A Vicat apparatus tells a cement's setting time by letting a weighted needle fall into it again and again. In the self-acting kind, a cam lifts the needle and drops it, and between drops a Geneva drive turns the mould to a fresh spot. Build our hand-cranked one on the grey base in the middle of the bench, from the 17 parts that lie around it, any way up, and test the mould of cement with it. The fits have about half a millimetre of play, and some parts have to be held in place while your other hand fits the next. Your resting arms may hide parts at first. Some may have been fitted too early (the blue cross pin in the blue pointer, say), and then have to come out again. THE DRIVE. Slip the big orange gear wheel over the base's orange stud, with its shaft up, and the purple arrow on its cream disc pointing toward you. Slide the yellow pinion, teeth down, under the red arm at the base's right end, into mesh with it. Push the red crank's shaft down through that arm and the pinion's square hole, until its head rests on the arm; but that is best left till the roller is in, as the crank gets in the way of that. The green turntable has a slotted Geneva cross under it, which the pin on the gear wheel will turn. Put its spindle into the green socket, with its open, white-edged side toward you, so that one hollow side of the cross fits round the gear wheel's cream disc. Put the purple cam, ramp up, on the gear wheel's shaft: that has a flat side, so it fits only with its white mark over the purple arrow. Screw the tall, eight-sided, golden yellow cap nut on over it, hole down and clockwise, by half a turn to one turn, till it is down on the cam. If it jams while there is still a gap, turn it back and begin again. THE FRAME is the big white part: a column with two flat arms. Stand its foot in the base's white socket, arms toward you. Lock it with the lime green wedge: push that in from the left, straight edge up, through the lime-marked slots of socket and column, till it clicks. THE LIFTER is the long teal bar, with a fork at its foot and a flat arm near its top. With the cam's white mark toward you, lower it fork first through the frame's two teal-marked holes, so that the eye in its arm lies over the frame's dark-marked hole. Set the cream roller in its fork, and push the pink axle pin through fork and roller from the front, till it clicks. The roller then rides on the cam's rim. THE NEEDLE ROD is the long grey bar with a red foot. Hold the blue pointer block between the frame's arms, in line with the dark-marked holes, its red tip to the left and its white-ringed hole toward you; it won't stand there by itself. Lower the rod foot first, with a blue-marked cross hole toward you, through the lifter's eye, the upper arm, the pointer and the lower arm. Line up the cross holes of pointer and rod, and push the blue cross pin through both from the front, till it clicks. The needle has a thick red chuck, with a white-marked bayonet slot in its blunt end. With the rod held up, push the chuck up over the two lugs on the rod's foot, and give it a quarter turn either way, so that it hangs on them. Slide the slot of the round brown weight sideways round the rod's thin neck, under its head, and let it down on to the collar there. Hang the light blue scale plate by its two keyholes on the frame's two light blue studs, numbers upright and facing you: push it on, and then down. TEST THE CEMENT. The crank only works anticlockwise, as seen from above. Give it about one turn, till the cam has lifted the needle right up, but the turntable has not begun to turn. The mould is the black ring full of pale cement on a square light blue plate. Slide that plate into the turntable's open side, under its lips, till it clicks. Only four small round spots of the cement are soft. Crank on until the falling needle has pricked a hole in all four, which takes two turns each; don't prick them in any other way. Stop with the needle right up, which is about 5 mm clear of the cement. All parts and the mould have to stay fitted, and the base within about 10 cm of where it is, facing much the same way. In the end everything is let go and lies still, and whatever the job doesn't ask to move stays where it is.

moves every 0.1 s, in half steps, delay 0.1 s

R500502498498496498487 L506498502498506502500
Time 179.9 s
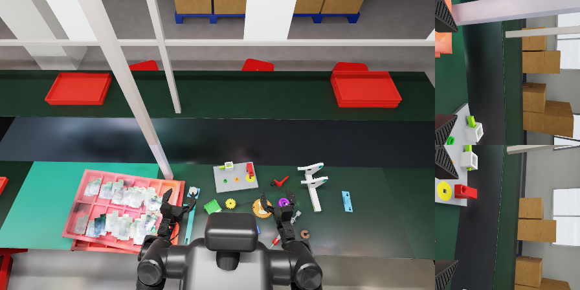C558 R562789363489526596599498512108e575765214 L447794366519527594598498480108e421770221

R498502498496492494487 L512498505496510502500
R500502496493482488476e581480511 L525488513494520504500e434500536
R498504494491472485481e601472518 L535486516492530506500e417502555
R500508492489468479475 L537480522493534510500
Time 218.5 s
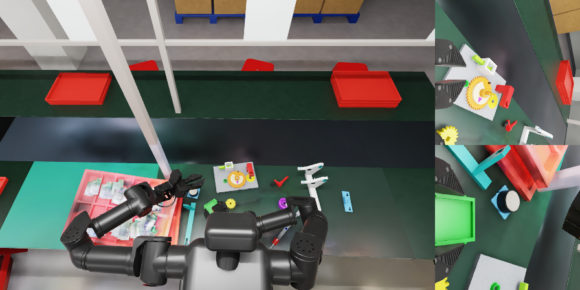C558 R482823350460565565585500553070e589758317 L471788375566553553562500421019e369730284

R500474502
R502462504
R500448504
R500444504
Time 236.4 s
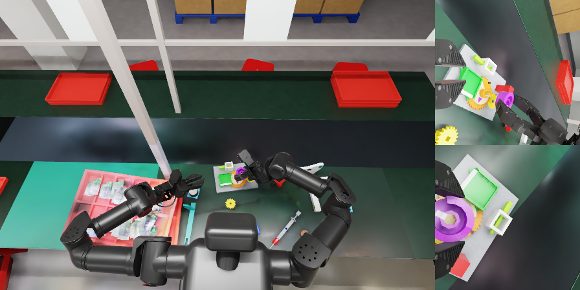C558 R522804390467587538575499567064e607731320 L471788375566553553562500421019e369730284

R482506507500506500490
R486506507498506500490
R486506507
R486506507500506500490
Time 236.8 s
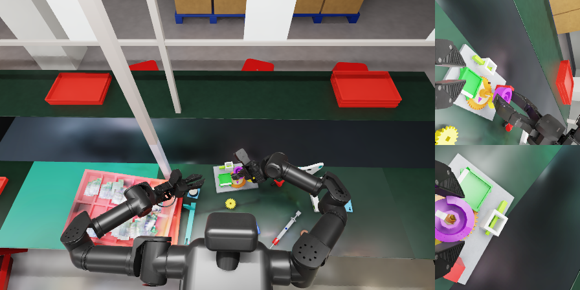C558 R519805392469587539578499563064e604733322 L471788375566553553562500421019e369730284

R490506507
R492504500
hold
hold
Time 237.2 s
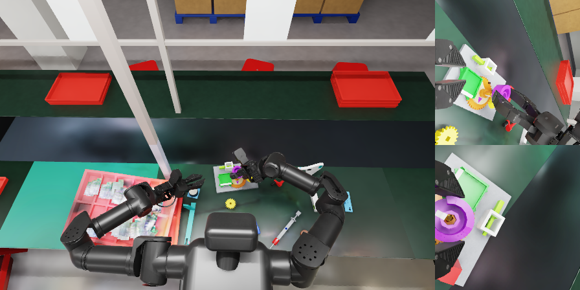C558 R517806393470587540580499561064e602734324 L471788375566553553562500421019e369730284

hold
R498504498
R496506498
R498512498
R500518498
R500522498
R500520498
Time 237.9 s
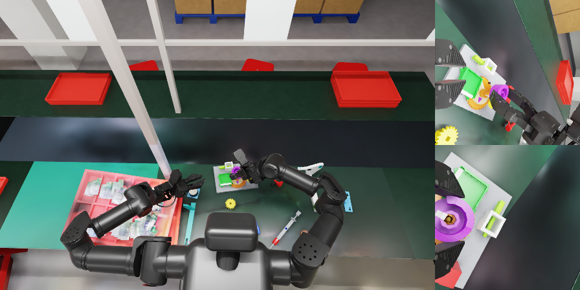C558 R517808393470587540580499560064e601735323 L471788375566553553562500421019e369730284

R500514498
R500514498
R500516498
R500516498
